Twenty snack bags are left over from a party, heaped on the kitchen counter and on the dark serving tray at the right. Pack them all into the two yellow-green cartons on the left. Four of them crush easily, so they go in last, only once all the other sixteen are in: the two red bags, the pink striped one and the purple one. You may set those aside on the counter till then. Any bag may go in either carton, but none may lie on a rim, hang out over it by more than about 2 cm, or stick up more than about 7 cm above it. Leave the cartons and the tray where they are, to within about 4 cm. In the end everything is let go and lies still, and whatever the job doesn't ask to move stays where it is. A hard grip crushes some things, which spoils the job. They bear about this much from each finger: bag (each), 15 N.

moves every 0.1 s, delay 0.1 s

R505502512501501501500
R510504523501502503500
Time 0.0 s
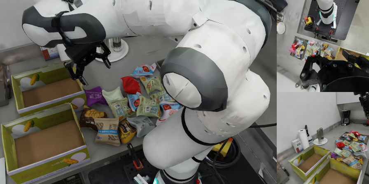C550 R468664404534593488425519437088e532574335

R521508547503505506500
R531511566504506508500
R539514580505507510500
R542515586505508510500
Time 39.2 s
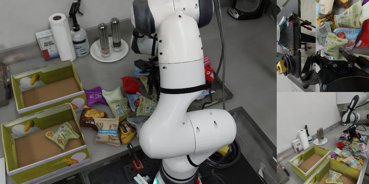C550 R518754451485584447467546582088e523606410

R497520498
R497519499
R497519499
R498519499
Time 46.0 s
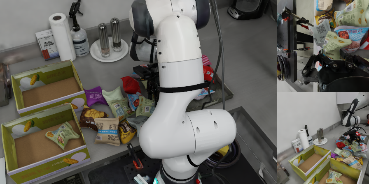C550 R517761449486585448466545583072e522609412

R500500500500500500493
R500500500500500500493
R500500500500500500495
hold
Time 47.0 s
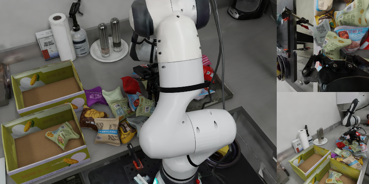C550 R517761449486585448466545583071e522609412

R500500500500500500494
R500500500500500500494
hold
hold
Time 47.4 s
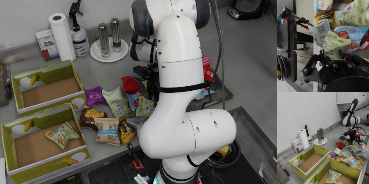C550 R517761449486585448466545583065e522609412

hold
hold
R500500500500500500506
R500500500500500500506
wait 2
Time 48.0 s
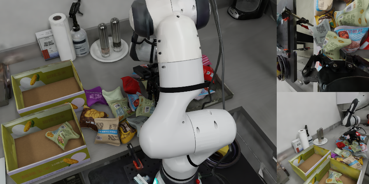C550 R517761449486585448466545583071e522609412

R500500500500500500493
R500500500500500500493
hold
hold
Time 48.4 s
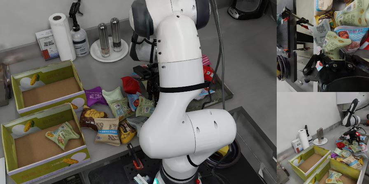C550 R517761449486585448466545583064e522609412

hold
hold
R500500500500500500506
R500500500500500500506
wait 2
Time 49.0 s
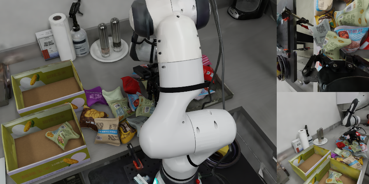C550 R517761449486585448466545583070e522609412

R500500500500500500493
R500500500500500500493
R500500500500500500495
hold
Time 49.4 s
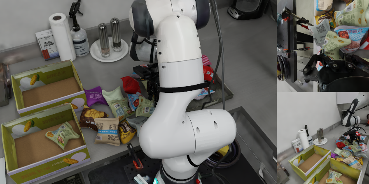C550 R517761449486585448466545583063e522609412

hold
hold
R500500500500500500506
R500500500500500500506
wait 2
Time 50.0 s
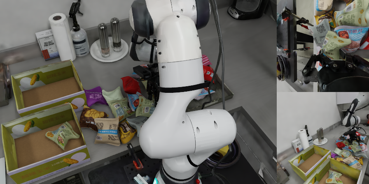C550 R517761449486585448466545583069e522609412

R500500500500500500494
R500500500500500500494
hold
hold
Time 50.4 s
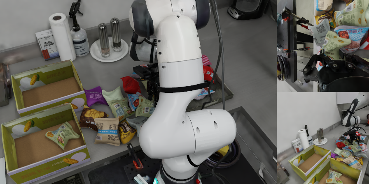C550 R517761449486585448466545583063e522609412

hold
hold
R500500500500500500506
R500500500500500500506
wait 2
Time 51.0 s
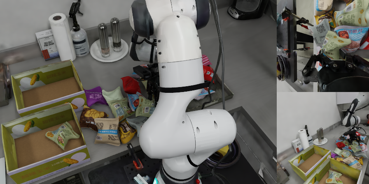C550 R517761449486585448466545583070e522609412

R500500500500500500493
R500500500500500500493
R500500500500500500495
hold
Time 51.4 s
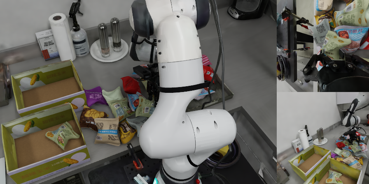C550 R517761449486585448466545583063e522609412

hold
hold
R500500500500500500506
R500500500500500500506
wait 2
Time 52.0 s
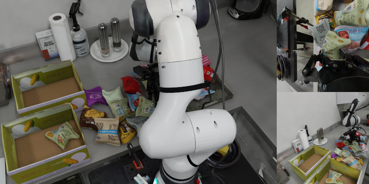C550 R517761449486585448466545583069e522609412

R500500500500500500494
R500500500500500500494
R500500500500500500495
hold
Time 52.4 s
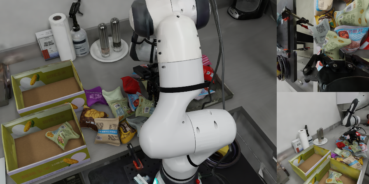C550 R517761449486585448466545583063e522609412

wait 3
R500499500
R500497500
R500493500
R500488500
R500476500
R500464500
R500454500
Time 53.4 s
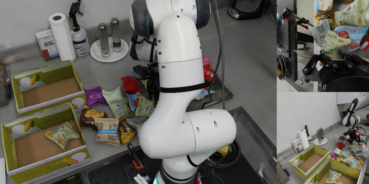C550 R516760450486584448466545582062e522608412

R501450499
R501461496
R501474493
R501485491
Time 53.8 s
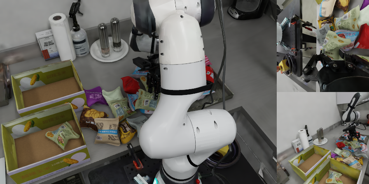C550 R516749452486584448466545583062e523602408

R502492491
R501494494
R501495498
R500496501
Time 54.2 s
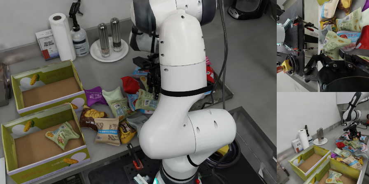C550 R516747449486584448466545582062e523600406

R500498502
hold
hold
R501502501
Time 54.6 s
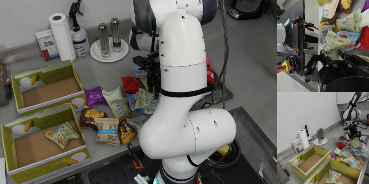C550 R517746449486584448466545583062e523599405

R500502501
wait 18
R496487500
R493475498
R472461488500498501500
R452448477499497500500
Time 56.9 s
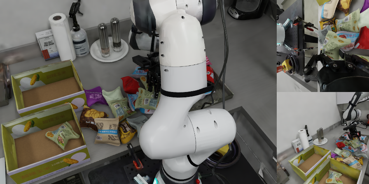C550 R516745450486585449465544583062e522598404

R430448464499489500500
R418453455499482499500
R414464449499476499500
R416472448499474498500
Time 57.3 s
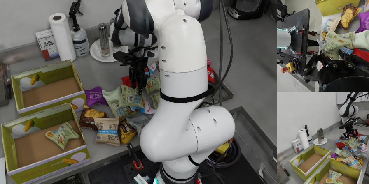C550 R494734444492585448454543578062e517592396

R419478450499474498500
R422480454499474498500
R423480458499473498500
R422480462499473498500
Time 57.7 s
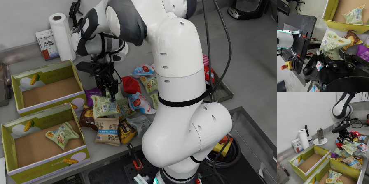C550 R465729430508586449434543561062e508590389

R420483464498473498500
R418486465498473498500
R417491466498474497500
R416494467498474497500
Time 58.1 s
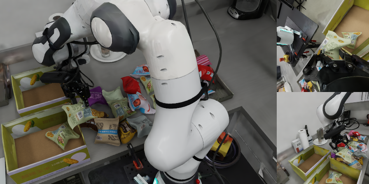C550 R439723418522586454418542539062e497593386

R418505468498475497500
R420514469498477497500
R430530471498485496500
R439542474498493496500
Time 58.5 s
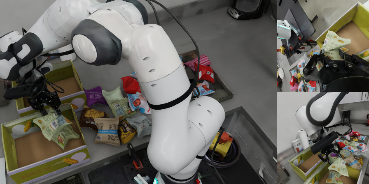C550 R414724406533586462410542516062e483603385

R452555478498498496500
R462563481498500497500
R473569483498501497500
R478572485
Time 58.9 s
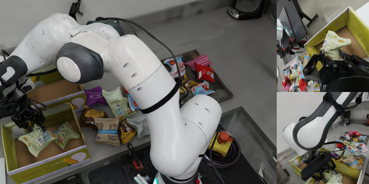C550 R399740397537585463411544511062e471619386

R483563489
R486552492
R490531498501501500522
R492514502501501500522
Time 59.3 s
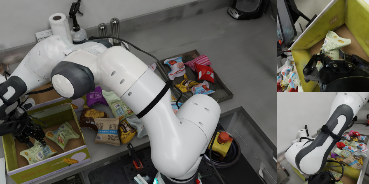C550 R396759392538584462411545510063e464633386

R495502504501501500519
R496497504501501499510
R498496503
R500497502
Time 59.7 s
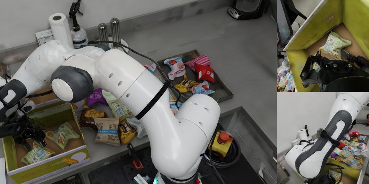C550 R394762393537585462411544511084e463637386

R502498500
R503499500
R503500500
hold
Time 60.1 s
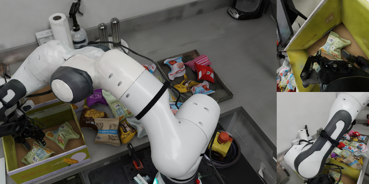C550 R394761393538585462411545512084e463637386

hold
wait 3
R500487499
R501474500
R507449501
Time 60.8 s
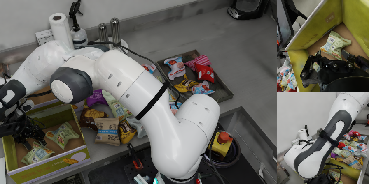C550 R394761393538584462412545512084e463636386

R514427503
R535418508500500503500
R555417512500500506500
R580435517500499510500
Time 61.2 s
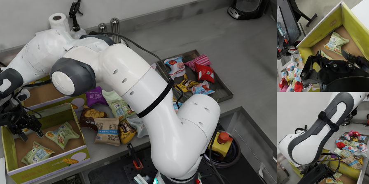C550 R395744397538585464411545512084e468626385

R596455519500498514500
R607478519500497517500
R615495514500496517500
R617506510500496517500
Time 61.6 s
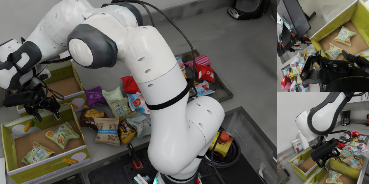C550 R416731408528590466407534512084e484602386

R612509511502496518500
R606506515503496518500
R601504517504496519500
R598502519505496519500
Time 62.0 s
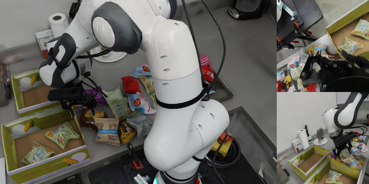C550 R447736415516593466403520510084e501590384

R597502520505495519500
R596503521505495518500
R594503522506495518500
R592504523506495518500
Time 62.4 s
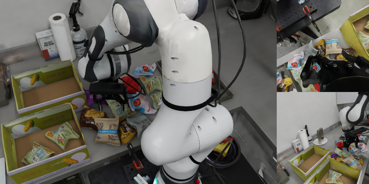C550 R475739424500595468400503508084e515584383

R591505524506495517500
R591505525507495517500
R590506526507495516500
R589510526507495516500
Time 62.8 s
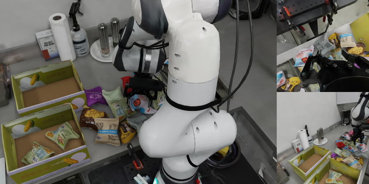C550 R503741433485594471401486506084e526584386

R587514527506495516500
R581521527504496511500
R576526527502497507500
R554531521501497504500
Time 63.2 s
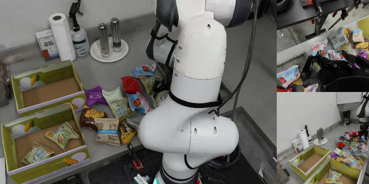C550 R532744441473593475404473503084e537587390

R535534515500497503500
R516526508500496502500
R506517503500496502500
R502508501501497501500
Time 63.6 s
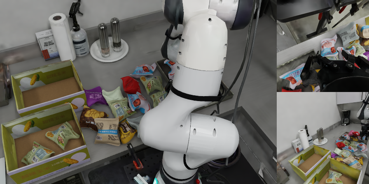C550 R543752445471592475404471504084e543593398

R502502500502497501500
R501499499502497501500
R501499498502497501500
R501499498
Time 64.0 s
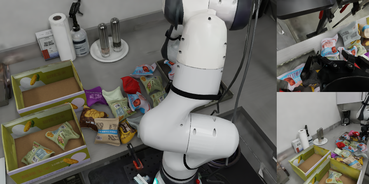C550 R543753446471592475404471502084e543595400

R501499498
R501499498
hold
hold
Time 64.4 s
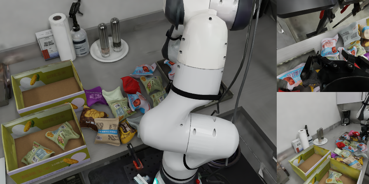C550 R544753446471592475405470500084e544595400

hold
hold
hold
R500498500
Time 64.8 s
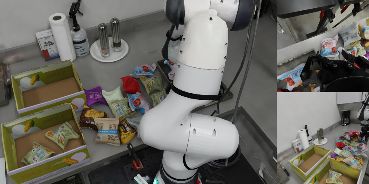C550 R543754445471592475405470500084e544595400

R500498500
hold
hold
hold
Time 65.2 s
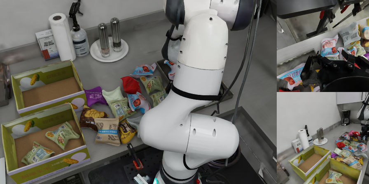C550 R543753445471593475405470500084e544594399

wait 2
R499503500
R498506499500499499500
R498509498
R497511498500498499500
R497513498
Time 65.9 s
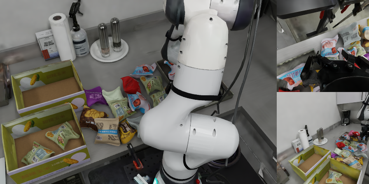C550 R543754445472593476404471500084e544594399

R497515499500497499500
R497517499500497498500
R497518499500496498500
R497518498500496498500
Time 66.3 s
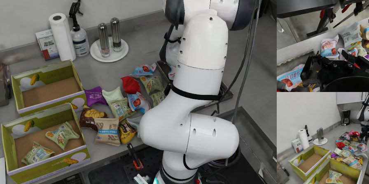C550 R542755444473593476404472499084e544595400

R498516499499496499500
R498516499499497499500
R499516499
R499517500
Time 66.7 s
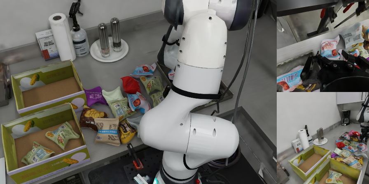C550 R541758443474593476404472497084e543596402

R498518499
R498519499
R497519500
R497519500
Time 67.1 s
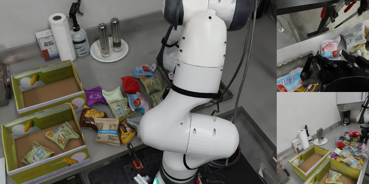C550 R541760442475594475404473496084e543598403

R497518500
R497518501
R497518501
R497519501
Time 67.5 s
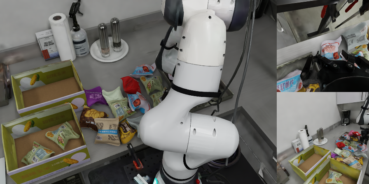C550 R540763441475594475404473496084e543599405

R497519501
R496519501
R496519502
R496519502
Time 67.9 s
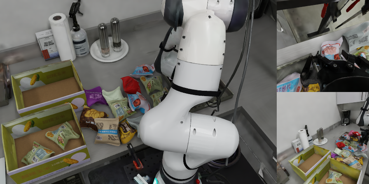C550 R539766440476594475404474495084e543601406

R497519503
R498516504
R498513505
R498511505
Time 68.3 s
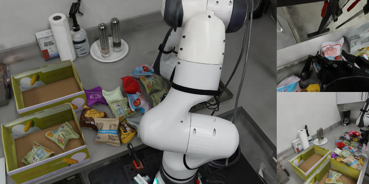C550 R539768440476594475404474495084e544603407

R498510505
R498510505
R499510505
R499509504
